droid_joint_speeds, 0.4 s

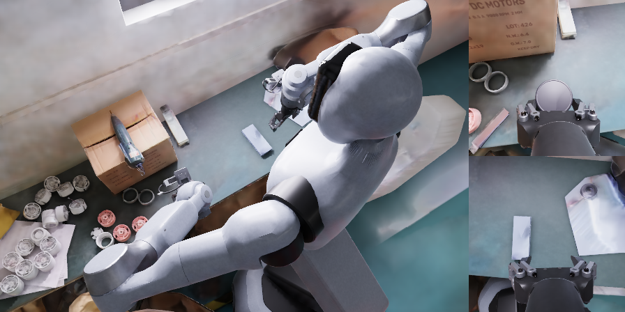R joints 22 16 -77 132 148 -14 72, 301 -275 141, 14 -12 -98, -21 -97 9, 89. L joints -7 -35 83 -116 -100 12 -41, 409 114 42, 45 -27 -85, -41 -91 7, 73. Camera -123 473 1311, 34 -39 -86, -75 -66 0

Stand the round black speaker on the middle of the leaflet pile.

[0.14, -0.45, 0.07, 0.05, 0.01, -0.50, -0.07, 0.00, 0.00, 0.01, 0.00, -0.01, -0.01, 0.00, -0.01, 0.35]
